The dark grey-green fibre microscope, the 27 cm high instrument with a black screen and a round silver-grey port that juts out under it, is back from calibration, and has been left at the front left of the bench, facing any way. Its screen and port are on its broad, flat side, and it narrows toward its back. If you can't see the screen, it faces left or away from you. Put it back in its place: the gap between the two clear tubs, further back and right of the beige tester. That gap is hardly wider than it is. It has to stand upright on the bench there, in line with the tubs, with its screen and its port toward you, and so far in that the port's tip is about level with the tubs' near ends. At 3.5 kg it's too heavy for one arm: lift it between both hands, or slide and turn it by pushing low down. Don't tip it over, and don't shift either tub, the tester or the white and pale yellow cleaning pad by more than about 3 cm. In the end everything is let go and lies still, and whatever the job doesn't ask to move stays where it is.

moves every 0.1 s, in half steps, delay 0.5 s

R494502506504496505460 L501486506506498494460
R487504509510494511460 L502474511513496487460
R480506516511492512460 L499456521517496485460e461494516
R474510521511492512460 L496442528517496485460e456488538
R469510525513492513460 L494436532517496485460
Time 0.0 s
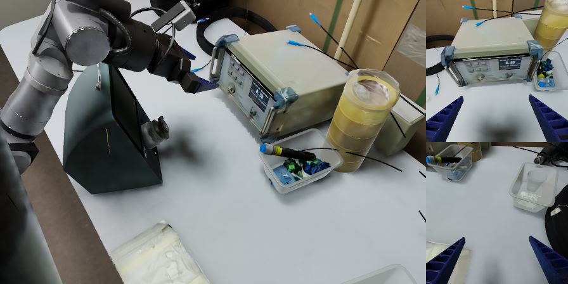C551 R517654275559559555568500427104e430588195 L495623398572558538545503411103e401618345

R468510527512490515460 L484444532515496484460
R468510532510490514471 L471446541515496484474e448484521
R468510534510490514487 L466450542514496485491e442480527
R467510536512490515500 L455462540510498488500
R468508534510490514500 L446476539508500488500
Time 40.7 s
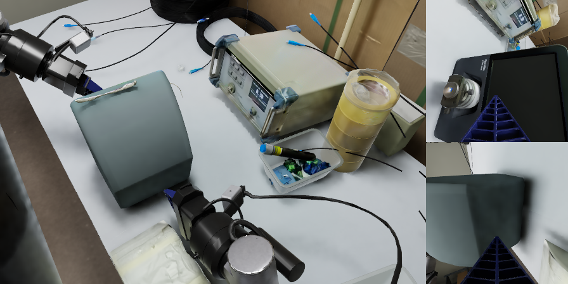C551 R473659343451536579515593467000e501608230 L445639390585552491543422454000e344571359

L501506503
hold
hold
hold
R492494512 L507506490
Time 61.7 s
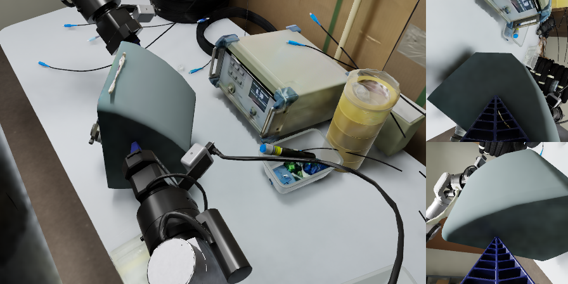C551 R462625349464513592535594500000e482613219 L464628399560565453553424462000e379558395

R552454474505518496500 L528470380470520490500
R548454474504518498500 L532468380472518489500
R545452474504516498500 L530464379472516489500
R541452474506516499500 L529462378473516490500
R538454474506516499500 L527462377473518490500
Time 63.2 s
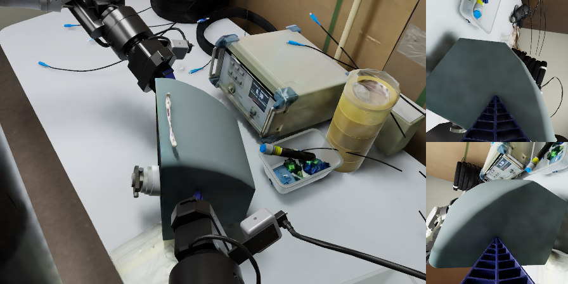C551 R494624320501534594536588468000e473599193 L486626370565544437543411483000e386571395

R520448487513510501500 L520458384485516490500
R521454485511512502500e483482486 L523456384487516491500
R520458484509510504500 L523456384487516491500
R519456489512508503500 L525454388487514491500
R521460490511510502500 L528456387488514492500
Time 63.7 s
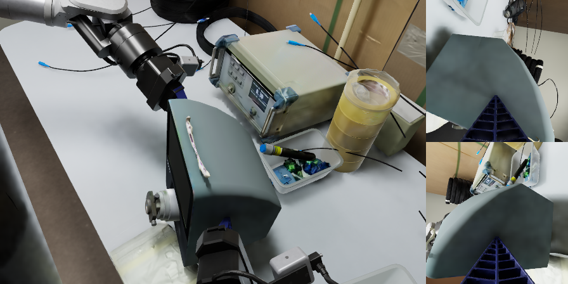C551 R505624309513538591531586459000e470591185 L492626357566540436542410487000e387575394

R523466491509510504500 L532454387490514493500
R522466495509508504500 L534454391490514493500
R525464502512508503500 L540452397491514492500e554522494
R526464507512508503500 L544454402491514492500e556522494
R526462519512508503500 L552454412491512492500
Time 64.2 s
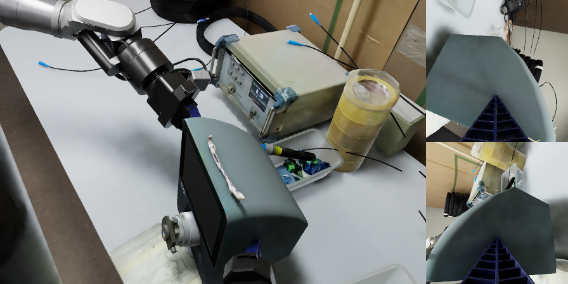C551 R516623299524539589526585455000e467585181 L499626346567538436541409489000e392578393

R525462528514506504500 L559458424494510494500
R526458541515506503500 L561458435496510495500
R526460548515506503500 L562456440494510494500
R523460557518504502500 L564460449494508494500
R521464563519504503500 L562464452496508495500
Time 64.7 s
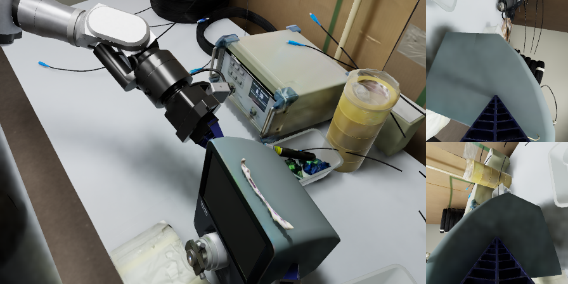C551 R530623291536541584518585451000e467583180 L509626337567539437541410488000e401581393

R519472567518504505500 L559470452498510496500
R518474569518504505500 L562470452498510496500
R516476567518504505500 L561470454499510494500
R517478570519504503500 L564470453499508494500
R518482571519504503500 L566472452499508494500
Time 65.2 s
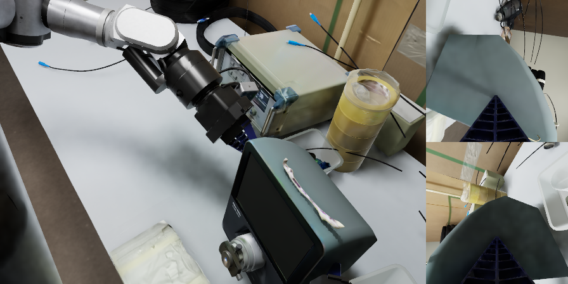C551 R543623291545540580512586451000e470590185 L523627337568542439542410485000e413581392

R518484571520504506500 L570472450499508494500
R519486574520502506500 L571472448499508494500
R518488576521502504500 L572470447500508496500
R517488573521504504500 L570466443500508496500
R516486572520504506500 L568464439499510494500
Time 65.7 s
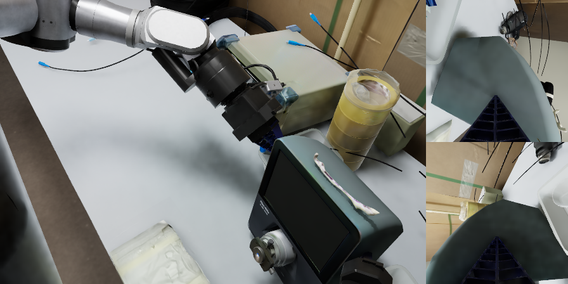C551 R559627297556537574503589454000e473603197 L537632342567549445545413479000e428581388

R508482572518500505500 L563462436497510493500
R507478571518498502500 L561458432496508495500
R502474568518498502500 L555454429494510494500
R498476565518498502500 L552452424494512494500
R489476565517496504500 L544456424493510493500
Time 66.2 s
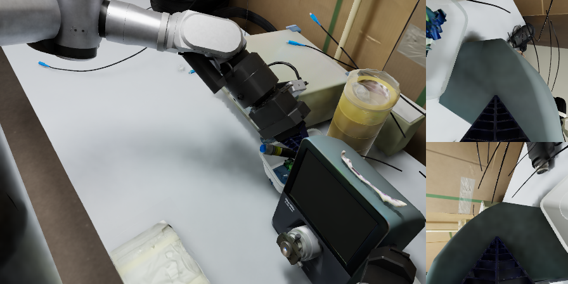C551 R572632302564534569495591459000e477610210 L550639348567556452549417472000e441580381

R482478565514492504500 L537464421493510493500
R472488563512490503500 L524476418489510495500
R464496563512488503500 L516486415489512495500
R460500562511488505500 L511492417489514498500
R457506563510486507500 L506500416491514499500
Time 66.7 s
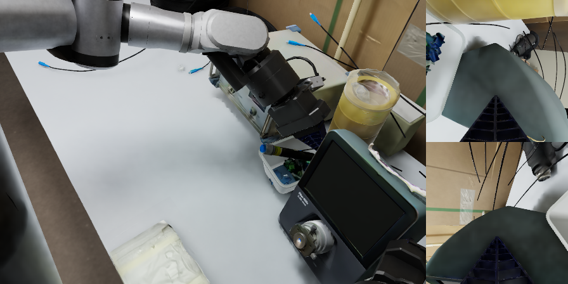C551 R580634305569531565492593464000e479613218 L559640351566560456551420467000e452578373

R454510563510486507500e510498499 L505506418491512499500
R452512564509486508500 L504510417491512499500
R449516565505486508500 L500514407492514502500e517514463
R453532551501486510500 L506510392490514501500e520514458
R455542545500488512500e501502506 L502512397488514500500e518512461
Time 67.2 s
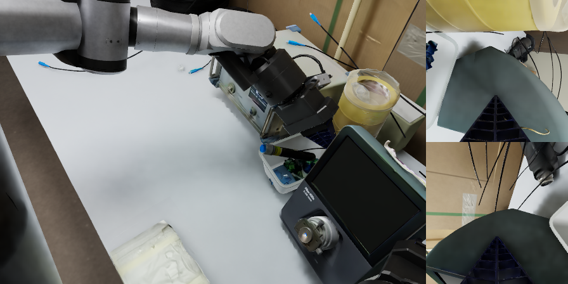C551 R583635305572528564493594467000e480614220 L563639351569559457549419467000e456577368

R457536544498488511500 L501516406490514501500
R500500500500500500500 L500500500500500500500
R500500500 L500500500500500500500
R494494513 L499500457497506501500
R493492510 L500496471
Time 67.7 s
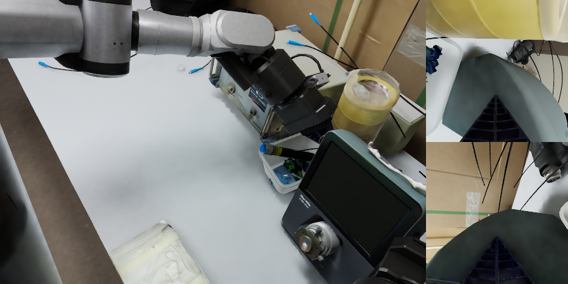C551 R584634306572525565494595470000e482613218 L563640355570559459549419468000e457577367

R493492507 L499496497
R493492507 L499502497
R495494508
R495494508
R495494508
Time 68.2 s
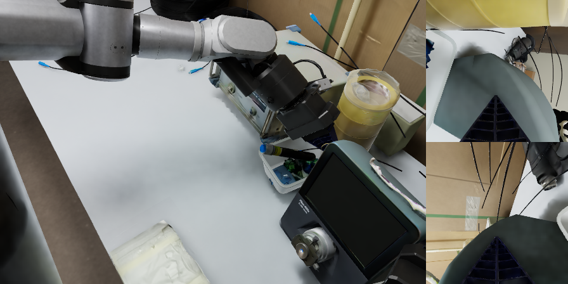C551 R586633303573525564494595469000e482612217 L564640350569558457548418468000e457578365

R495494508
R498474499499500497500 L480492501502506504500
R500454488495502497500 L459482505506512506500
R491448477487504494500 L441480500508516505500
R483456468479508491500 L432480487507516507500
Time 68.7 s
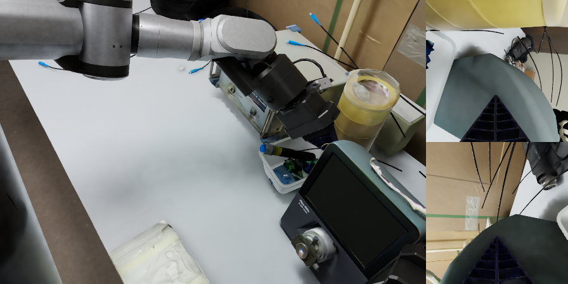C551 R585633303573525564494595469000e482612217 L564640350569558457548418468000e456578367

R481466471481508493500 L442484484506514506500
R477472476481508493500 L441490481507514504500
R473482475478508490500 L431500477507514507500
R474484481481506493500e481500493 L439504480507512504500
R473488483478508493500e486498489 L452522471505512503500
R471488479475508491500 L455540466504512505500
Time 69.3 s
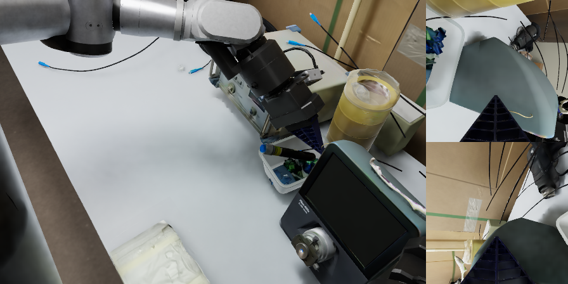C551 R583623299576529558498591459000e478614219 L552635350562563453549423460000e447575379

R471490486481506493500 L463540469504510505500
R475492484481506493500 L481544471502506504500
R471492482477508492500e492498490 L492554464501506503500
R474494485478506493500e502494482 L494552465
R475494491480504494500 L502546471
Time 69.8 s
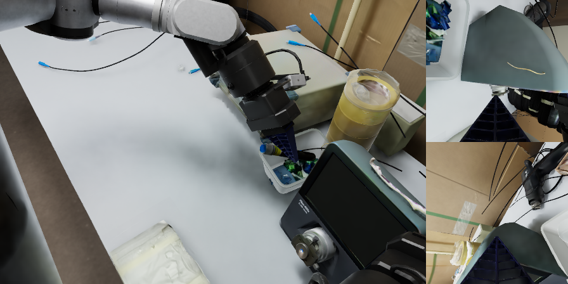C551 R577618293582533546501581442000e472615219 L538637344554568450547427450000e439573386

R479496489482506495500 L508540472
R480496490486504496500e502496489 L507536474
R484500492491504496500e510494480 L506528483
R488500492491504496500 L506524487500500500500e505522482
R492502497493502500500 L503514495e500518488
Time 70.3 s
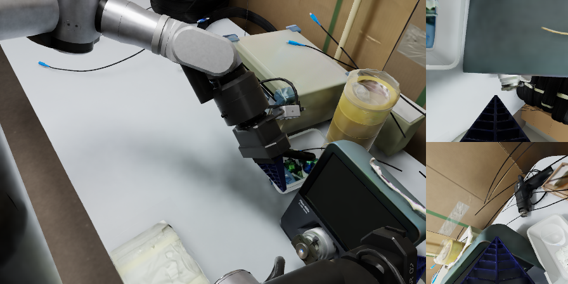C551 R571616289587534535503568427000e469615219 L535648335549570448545429447000e440578383

R493502496496500500500 L503510495
R493500496494502498500e511494486 L508510495
R494502494494502498500e514494485 L506512494498500499500
R497498498494500498500 L507510497
R496498495 L505512496
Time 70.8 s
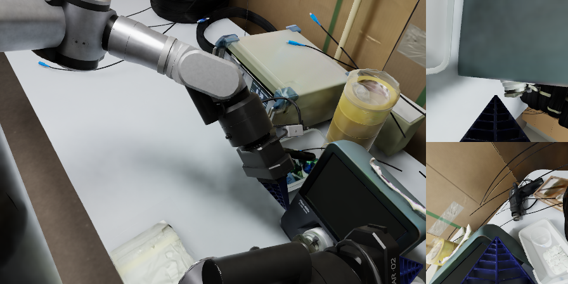C551 R567615287590534528502560420000e470615218 L536655329549570448545429446000e443583378

R496498495497502498500 L506510494
R496500495495502497500 L507510497
R495504497e508498495 L504506500
R498504496e509496494
hold
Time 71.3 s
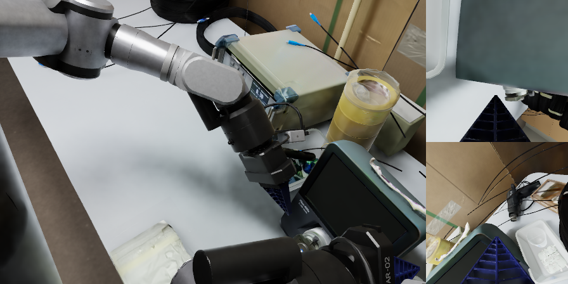C551 R566614286590534526502557418000e471614216 L538658328549569448545428447000e444585375

hold
hold
L509500504
L515502507499498497500
L516500508
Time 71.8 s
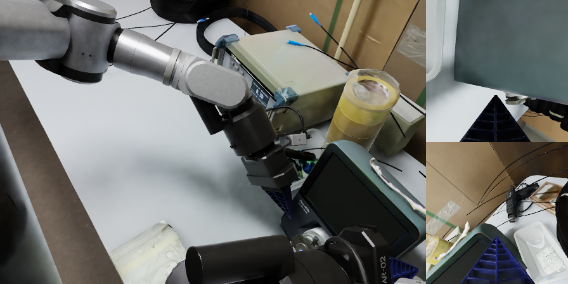C551 R565614286591533524502555417000e472614216 L539659327549569448545428447000e445586373

L513502509
L512500508
L512498508
L512498510501498498500
L513496513502496497500
L514494516
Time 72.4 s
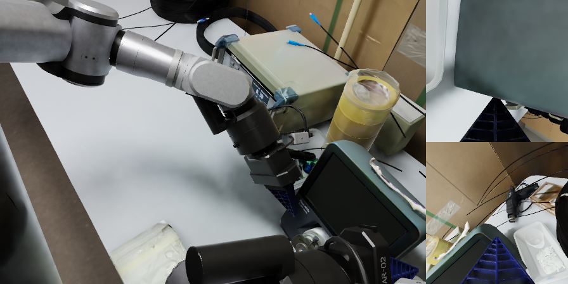C551 R565614286591533524502555416000e472614216 L541659328551569448544427448000e446587372

L518492521503496495500
L519490526503496495500
L521490530503496495500
L522490536503496495500
L522488536505496496500
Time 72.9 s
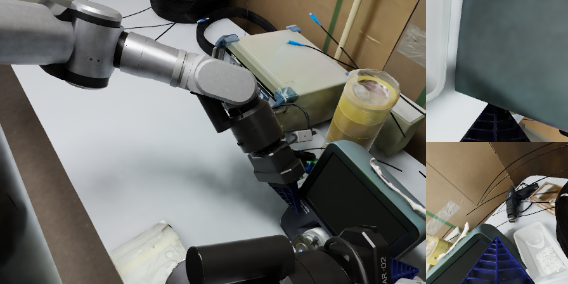C551 R565614286591533524502555416000e472614215 L543659330551569448545427448000e448586370

L522488536505496496500
L520488535505498496500
L522490536503496495500
L522490536504496493500
L522490536506494494500
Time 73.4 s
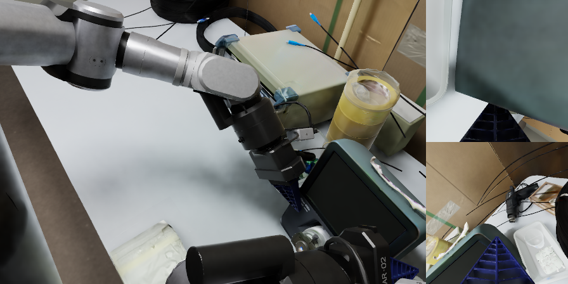C551 R565614286591533524502555416000e472614215 L543659331550569447543427447000e449586369

L523488534506494494500
L523488531506494494500
L521490530504494493500
L515492521503496495500
L511494516502496497500
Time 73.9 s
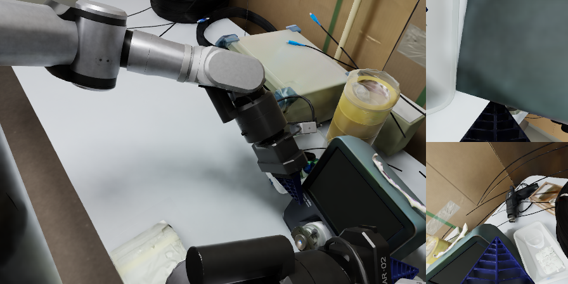C551 R565614286591533524502555416000e472614215 L545658335550569447542428445000e451585368

L503496509
L498498503501498498500
L492502497
L487504491499502502500
L487504491
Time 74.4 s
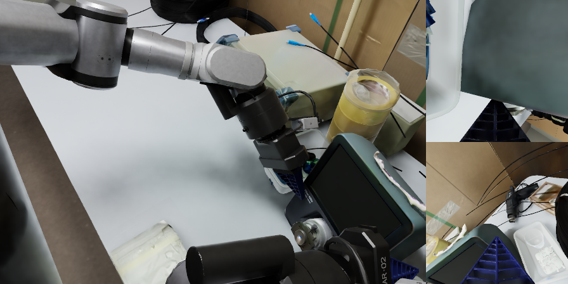C551 R565614286591533524502555416000e472614215 L546658337551569449541428443000e452584368

L492502497
L494502498
L494500498
L492500497
L500500500
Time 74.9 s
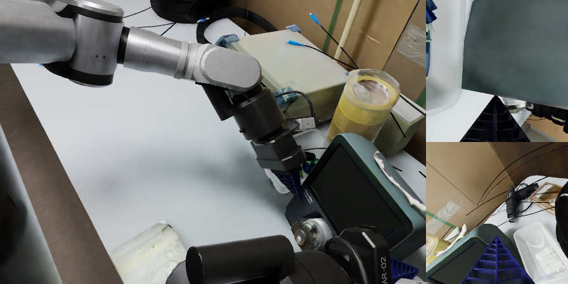C551 R565614286591533524502555416000e472614215 L545658337551569449541428444000e450585370

L500500500
hold
hold
hold
hold
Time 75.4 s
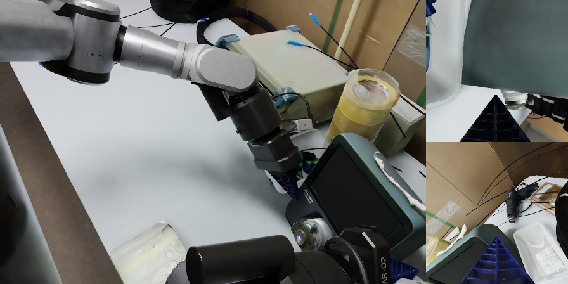C551 R565614286591533524502555416000e472614215 L543658336551569449541428444000e448585372

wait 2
L480492494
L459486486
L442476479
L437468476
L447472482
L440466483
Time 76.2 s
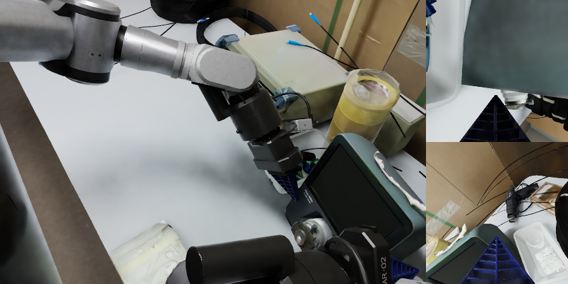C551 R565614286591533524502555416000e472614215 L543658336551569449541428444000e448585372

L429456488
L437460488
L454468487
L477484492
L493494496
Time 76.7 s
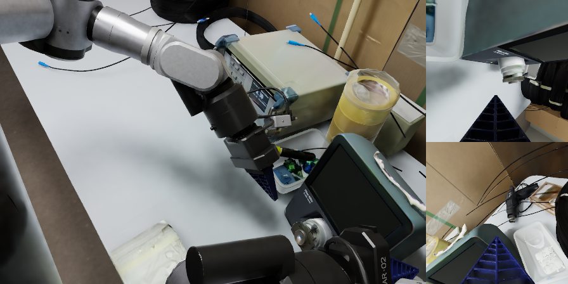C551 R565614286591533524502555416000e472614215 L529651333551569449541428444000e434581385

hold
hold
hold
R499500502500500500540 L500500500500500500540
R499500502500500500540 L500500500500500500540
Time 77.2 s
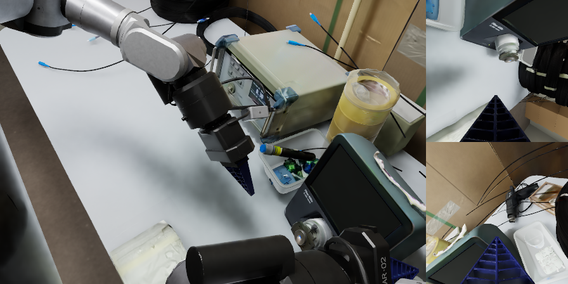C551 R565614286591533524502555416000e472614215 L518644331551569449541428444000e425575392

R499500502500500500540 L500500500500500500540
R499500502500500500540 L500500500500500500540
R499500502502500501538 L500500500500500500536
R499500502502500501523 L500500500500500500521
R500500500500500500508 L500500500500500500507
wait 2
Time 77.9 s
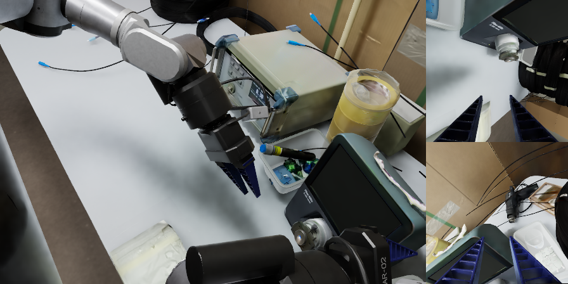C551 R565614285591533524502555416049e472614216 L518644331551569449541428444051e425575392

hold
hold
hold
hold
hold
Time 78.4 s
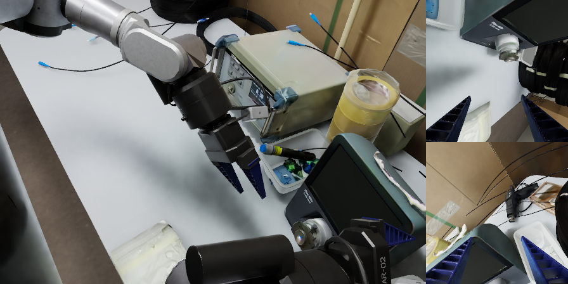C551 R565614286591533524502555416079e472614216 L518644331551569449541428444080e425575392

hold
hold
hold
hold
hold
